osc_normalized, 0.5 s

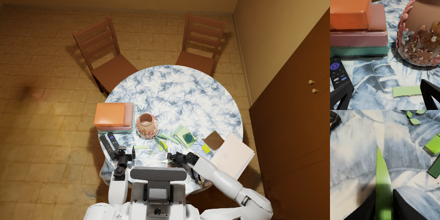R 380 -59 27, 8 63 -77, 99 -13 0, 22. L 440 244 126, 92 -1 -40, 0 -100 1, 89. Camera 26 -16 1401, 49 1 -87, 3 -100 1

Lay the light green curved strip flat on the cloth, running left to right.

[-0.002, -0.014, -0.084, 0.000, 0.000, 0.000, 0.64, 0.000, 0.000, 0.000, 0.000, 0.000, 0.000, -0.97]
